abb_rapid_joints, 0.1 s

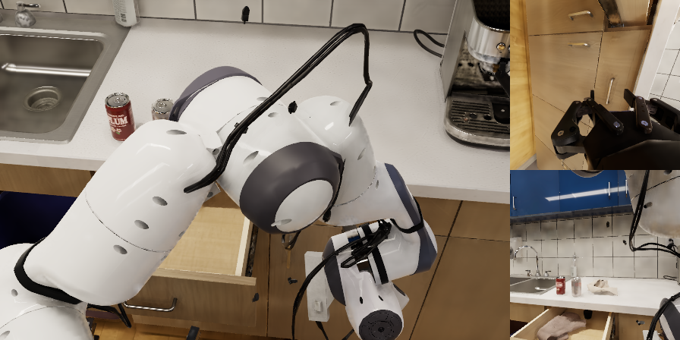R joints -56 44 1 -119 109 129 -80, 459 -405 102, 86 6 -51, 50 15 85, 65. Camera -301 -270 1062, 71 6 -70, 8 -100 0
MoveAbsJ [-56.2,43.8,0.9,-118.5,109.3,129.2,-79.8], vmax, fine, tool0;
g_MoveTo 65.2;

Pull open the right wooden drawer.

MoveAbsJ [-58.2,50.8,2.9,-111.8,115.5,126.3,-77.6], vmax, fine, tool0;
g_MoveTo 65.4;
